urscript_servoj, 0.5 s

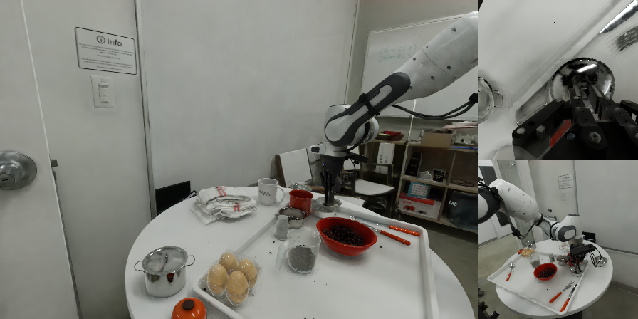R joints -18 61 -2 -74 2 133 -71, 686 -249 76, -2 0 -100, -77 64 2, 15. Camera 422 612 424, 62 -74 -24, -76 -64 3
servoj([-0.3183, 1.0560, -0.0418, -1.2867, 0.0433, 2.3286, -1.2350])
rq_move(211)

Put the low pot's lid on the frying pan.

servoj([-0.3039, 1.1166, -0.0393, -1.2169, 0.0481, 2.3328, -1.2208])
rq_move(254)
